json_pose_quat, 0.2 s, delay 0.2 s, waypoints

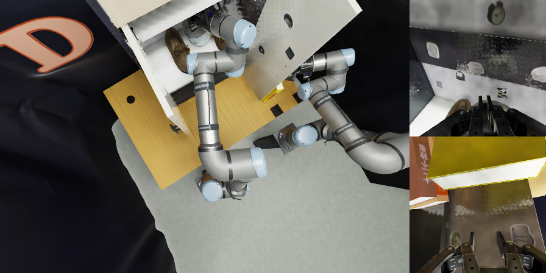R 389 -285 356, 45 78 -43, -87 50 0, 42. L 727 0 564, 85 23 -47, 28 -96 5, 11. Camera 204 233 1288, 7 -4 -100, -50 -87 0
{"right": {"position": [0.389, -0.285, 0.356], "rotation": [0.462, -0.421, 0.733, 0.269], "gripper": 0.042}, "left": {"position": [0.727, 0.000, 0.564], "rotation": [0.054, -0.846, -0.136, -0.513], "gripper": 0.011}}

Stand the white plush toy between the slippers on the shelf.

{"right": {"position": [0.389, -0.286, 0.355], "rotation": [0.463, -0.422, 0.732, 0.269]}, "left": {"position": [0.732, 0.000, 0.563], "rotation": [0.053, -0.847, -0.134, -0.512], "gripper": 0.000}}
